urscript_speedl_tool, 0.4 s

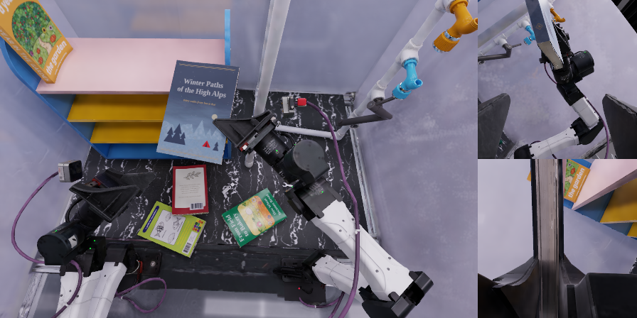R -27 441 301, -71 -22 67, 9 91 40, 17. L -203 506 188, 65 -47 60, -2 -80 -60, 96. Camera 903, 2 90 44, 100 -2 0

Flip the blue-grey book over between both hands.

speedl(in_tool([-0.060, 0.081, -0.070, -0.13, -0.43, 0.17]), a=5) # right
rq_move(255) # right
speedl(in_tool([-0.015, -0.018, -0.020, 0.12, -0.32, -0.16]), a=5) # left
rq_move(8) # left
